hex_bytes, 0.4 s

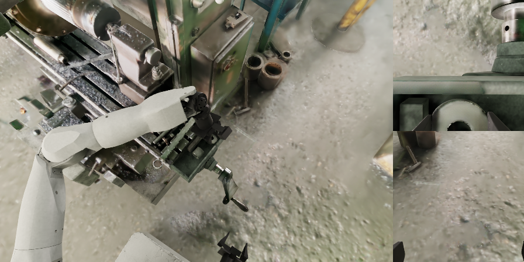R 195 1188 -50, 50 37 78, 85 -2 -53, 89. L 65 830 321, 33 91 -27, -62 -1 -78, 40. Base. Camera 820, 0 92 39, 100 0 0

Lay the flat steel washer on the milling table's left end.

8008008008008008000317D58137F87DC7F77F2FFF800800800
